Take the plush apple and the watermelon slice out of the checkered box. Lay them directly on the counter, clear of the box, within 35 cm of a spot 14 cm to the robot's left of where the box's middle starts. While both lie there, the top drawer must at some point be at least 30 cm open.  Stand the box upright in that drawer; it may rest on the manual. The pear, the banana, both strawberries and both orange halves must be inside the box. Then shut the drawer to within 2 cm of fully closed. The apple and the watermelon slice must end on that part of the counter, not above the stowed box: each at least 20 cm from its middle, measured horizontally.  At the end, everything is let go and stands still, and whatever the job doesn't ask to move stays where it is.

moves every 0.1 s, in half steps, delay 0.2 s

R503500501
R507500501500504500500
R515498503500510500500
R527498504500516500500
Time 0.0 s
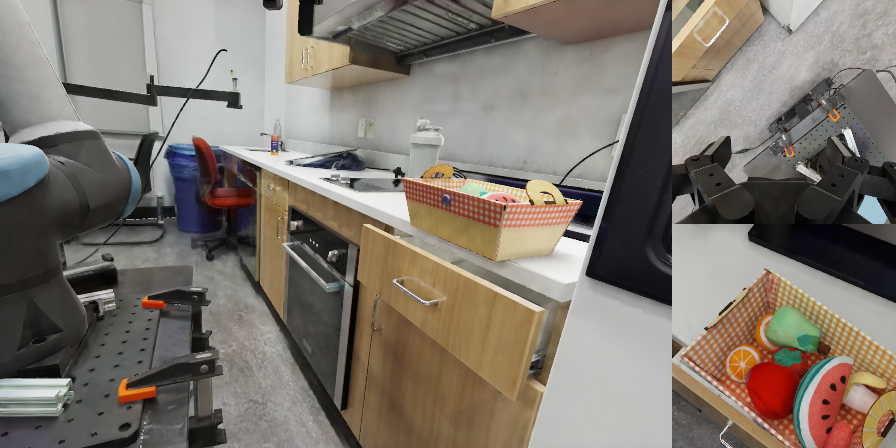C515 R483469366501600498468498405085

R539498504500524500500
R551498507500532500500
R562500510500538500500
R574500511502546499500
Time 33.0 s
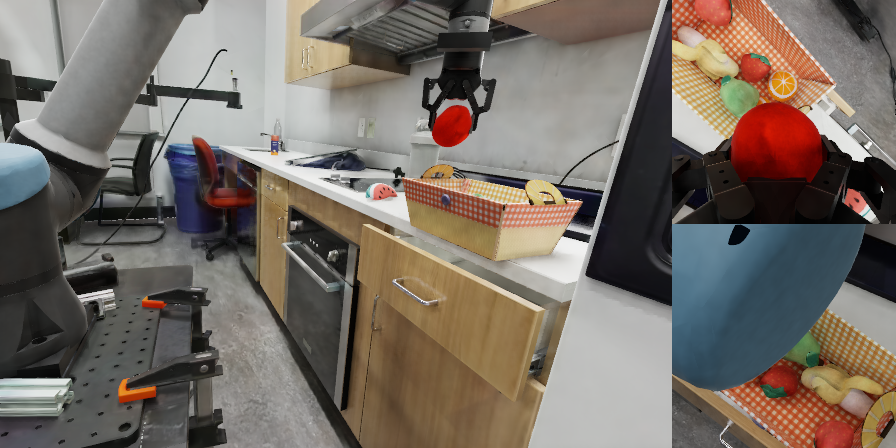C515 R560493430500600500406500534066

R500496521
R499500512
R500502509
R499504507
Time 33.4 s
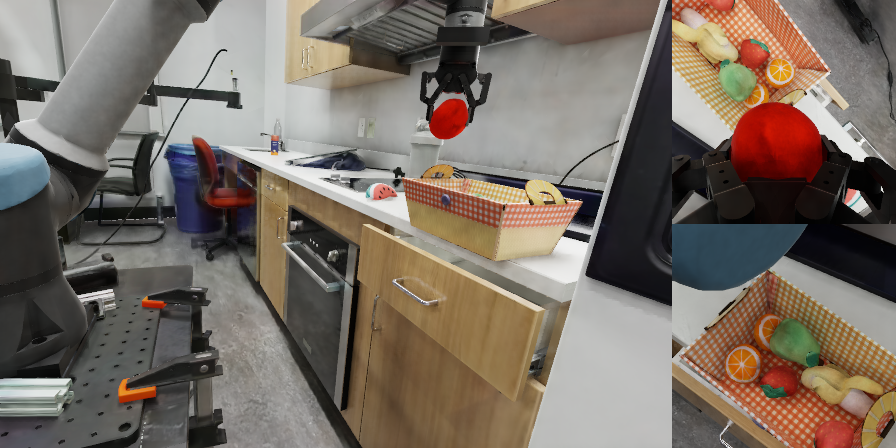C515 R559490435500600500404500529066

R500504504
hold
hold
hold
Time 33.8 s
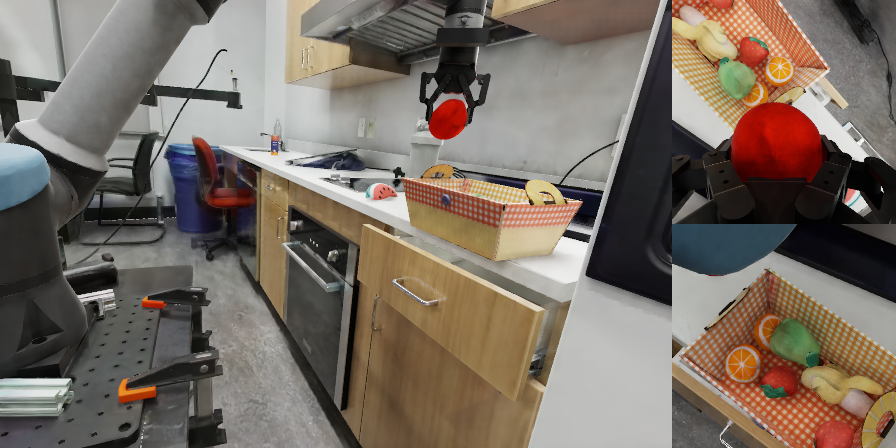C515 R559490436500600500404500529066

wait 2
R498548544502492499490
R486658644502472499490
R484656640500474500490
R455746717501458502490
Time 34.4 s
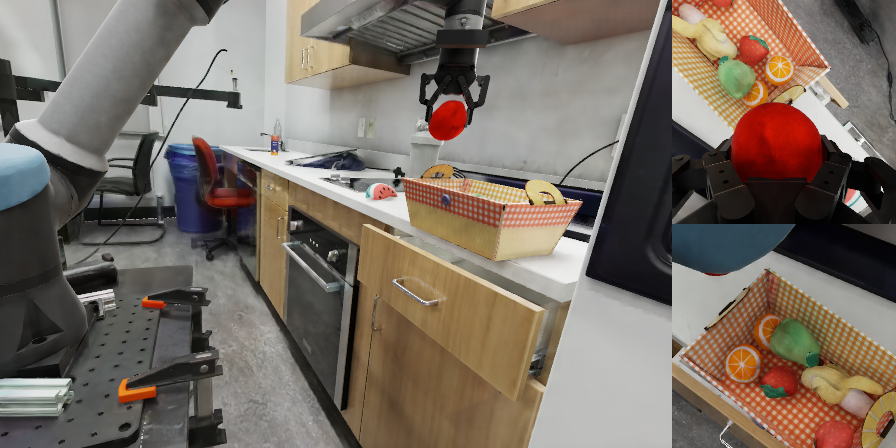C515 R559492438500600500404500528066

R458698672501466502490
R462652629501474502490
R455646619501476502490
R465602580500484500490
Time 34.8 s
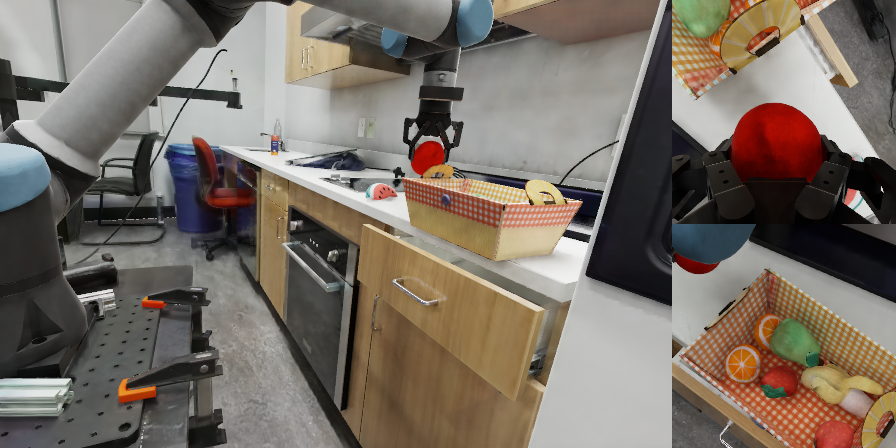C515 R556515459500600500401500514066

R474574557500488500490
R482546534500494500490
R489526517
R493516508
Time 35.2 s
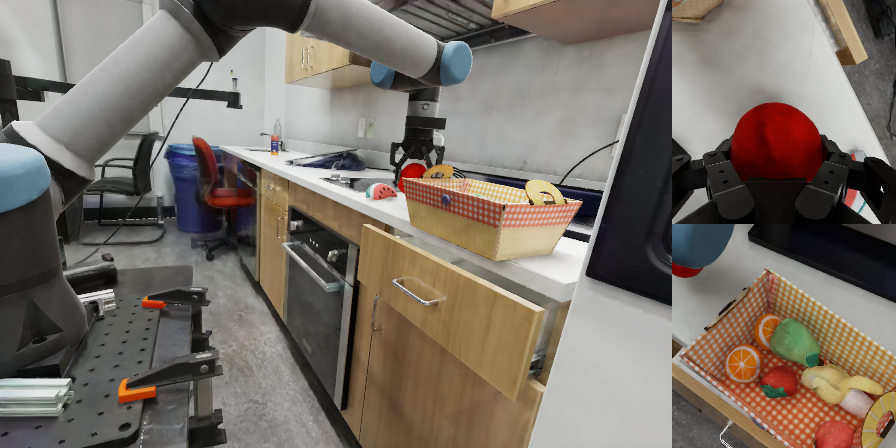C515 R553528470500600500400500507066

R495510503
R498506501
hold
hold
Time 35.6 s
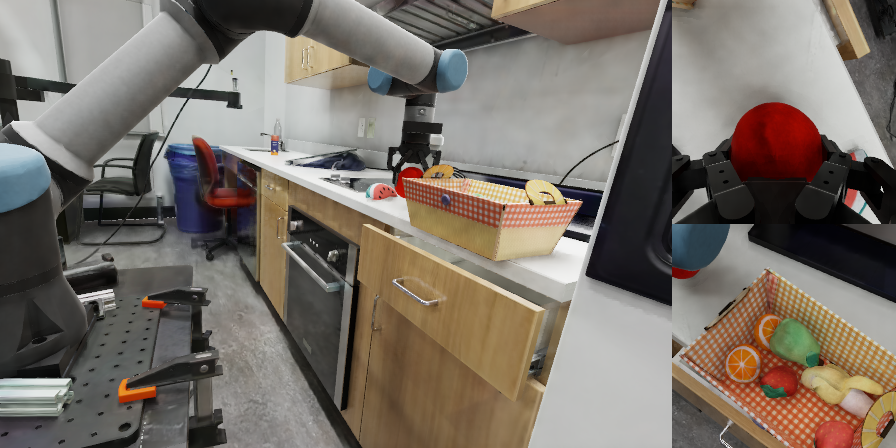C515 R552530471501600500400500506066

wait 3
R500508500
R502516499
R502522499
R500526500
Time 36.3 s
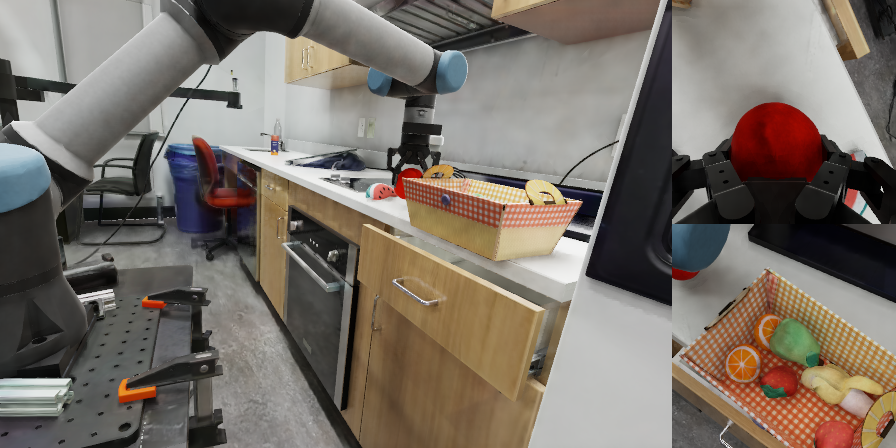C515 R551531471500600500400500506066

R500524500
R500520500
R500514500500500500519
R500510500500500500519
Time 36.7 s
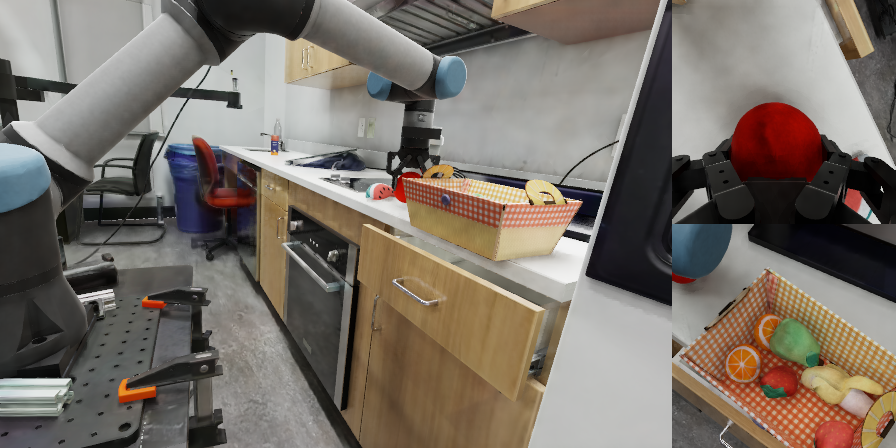C515 R551534471500600500400500506066

R500506500500500500519
R500504500500500500519
R500502500500500500519
R500502500500500500506
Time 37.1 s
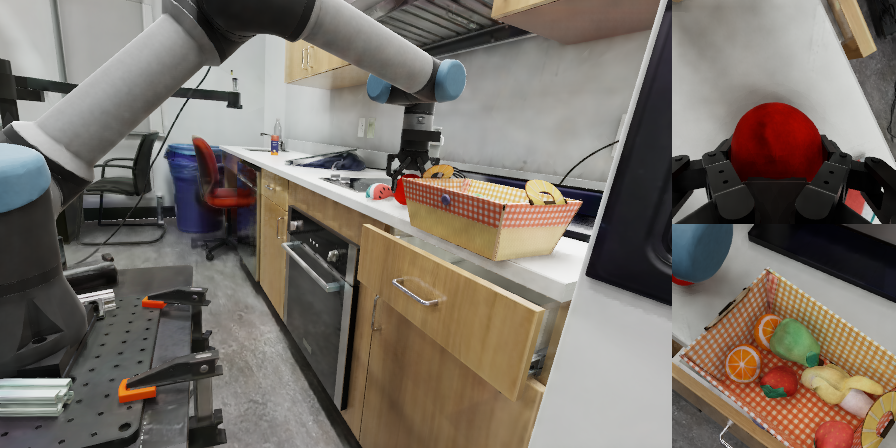C515 R551535471500600500400500506073

R500500500
hold
hold
hold
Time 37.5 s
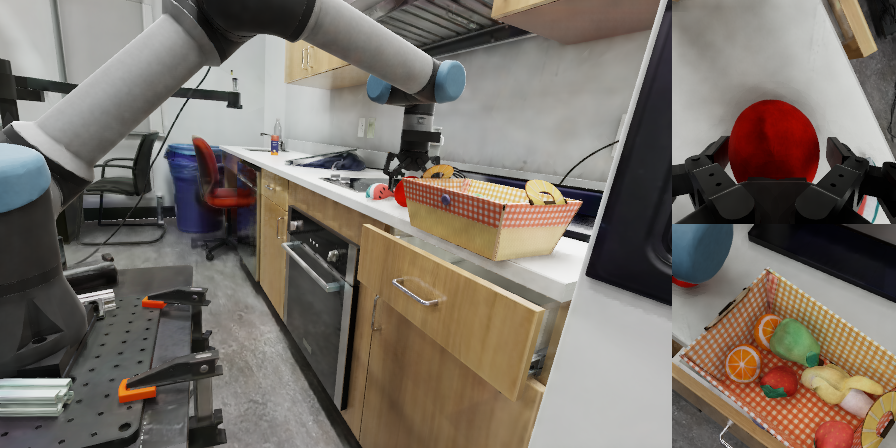C515 R551535471500600500400500506085

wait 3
R500478500
R500458500
R490422490501496497500
R479390482502492495500
R452376460504482482493
R428372441506474474493
R407378423507468467488
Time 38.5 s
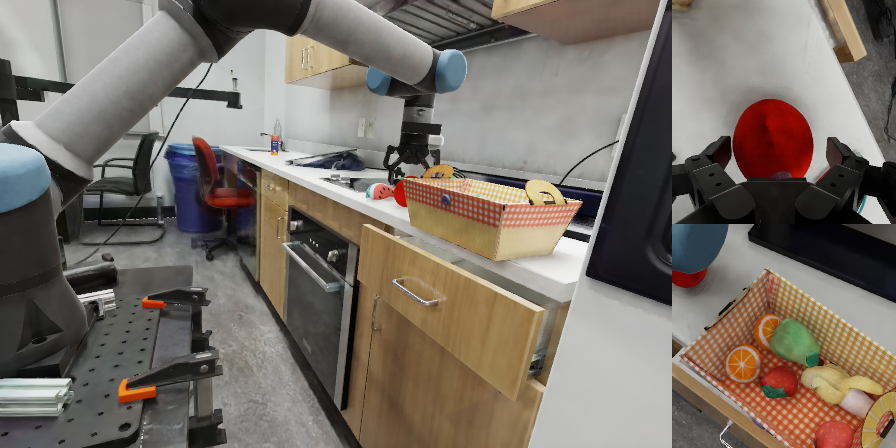C515 R550529470500600500400500505085

R392384412509462461488
R413412431506470469487
R410414428507468467490
R406414425507468467493
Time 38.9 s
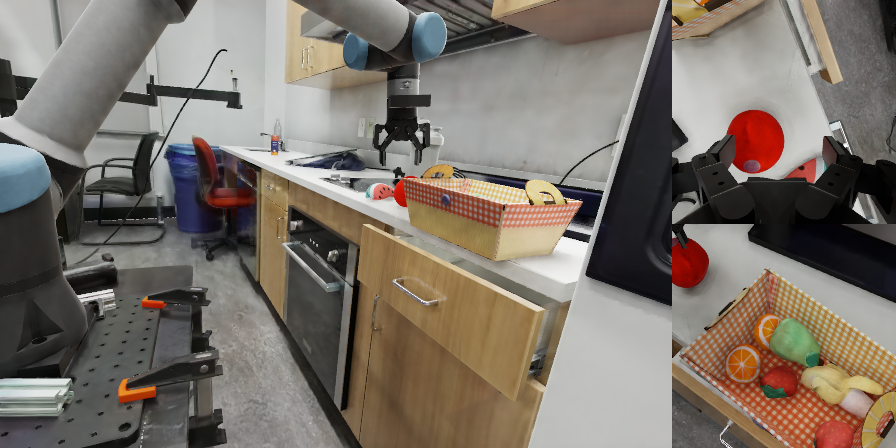C515 R541515462512599503401512493076

R395408418508464464490
R387400411508460460493
R411422430508470468490
R409420426507468467490
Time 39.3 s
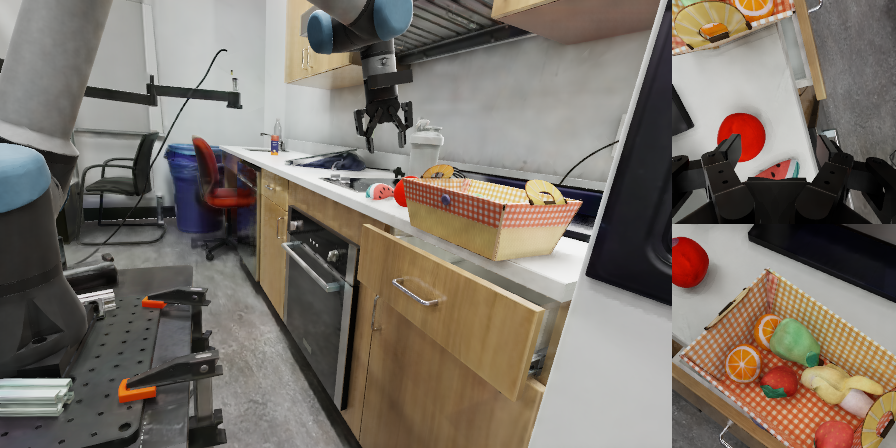C515 R529505453524597509405526480068

R408418425507468467493
R409418424507468467492
R410420425507470467495
R434440444506478477500
